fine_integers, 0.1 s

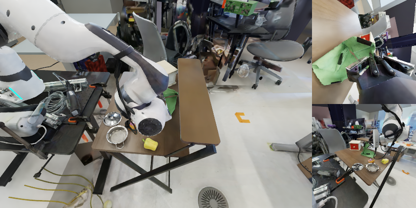R 683 44 150, -4 93 -36, 24 36 90, 8. Camera 734 -503 613, -7 69 -72, 99 11 0
68278,4371,14963,-2617,-24512,-16684,843

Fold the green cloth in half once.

68187,4189,14967,-2628,-24546,-16615,28
